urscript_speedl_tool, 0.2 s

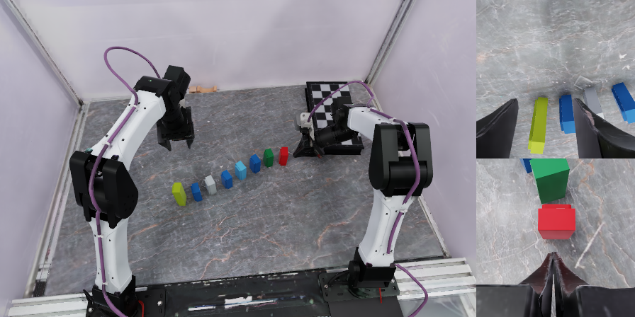R 171 789 511, -85 53 1, 1 0 100, 0. L -187 711 497, -5 97 25, 99 1 15, 49. Camera 843, -2 85 53, 100 2 0

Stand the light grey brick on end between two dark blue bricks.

speedl(in_tool([0.002, -0.004, 0.003, 0.02, 0.03, 0.01]), a=5) # right
rq_move(255) # right
speedl(in_tool([-0.003, -0.001, 0.000, 0.00, -0.02, -0.03]), a=5) # left
rq_move(103) # left
